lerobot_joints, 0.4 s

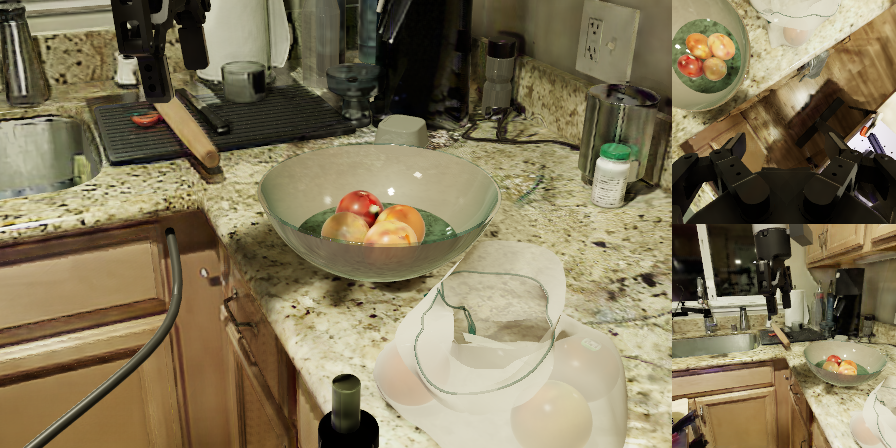R joints -196 -110 112 -97 -92 33, 391 14 294, 7 -6 -100, -76 -65 -1, 85. Camera 80 -570 488, 57 68 -46, 77 -64 0
{"j1.pos": -196.4, "j2.pos": -109.6, "j3.pos": 111.6, "j4.pos": -97.1, "j5.pos": -92.3, "j6.pos": 33.0, "grip.pos": 100}

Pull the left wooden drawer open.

{"j1.pos": -182.2, "j2.pos": -96.7, "j3.pos": 119.3, "j4.pos": -123.8, "j5.pos": -99.2, "j6.pos": 63.0, "grip.pos": 100}
